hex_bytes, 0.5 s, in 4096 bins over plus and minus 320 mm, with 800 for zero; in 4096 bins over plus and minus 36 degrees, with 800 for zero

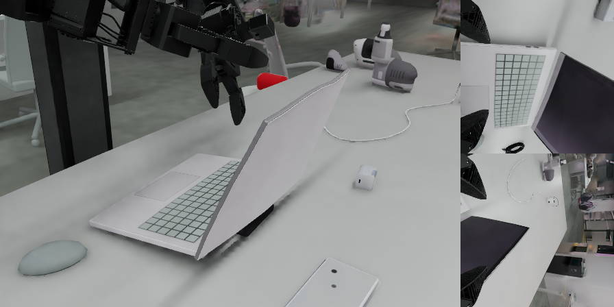R 38 146 647, 83 35 44, 47 0 -88, 92. L 2 327 855, 12 66 -74, -47 -61 -63, 92. Camera 443, 1 43 90, 100 -3 0

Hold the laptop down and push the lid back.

done
